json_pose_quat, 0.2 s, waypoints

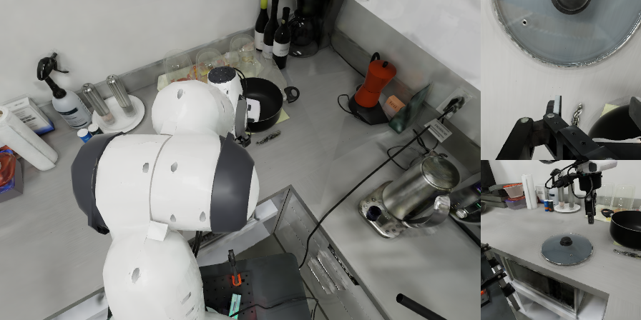R 573 -186 153, 9 -11 -99, 86 52 2, 72. Camera 21 -120 971, 49 -7 -87, -15 -99 -1
{"arm": {"position": [0.573, -0.186, 0.153], "rotation": [0.065, 0.491, 0.868, -0.026], "gripper": 0.072}}

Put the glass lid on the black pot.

{"arm": {"position": [0.538, -0.154, 0.151], "rotation": [0.101, 0.411, 0.906, -0.027]}}
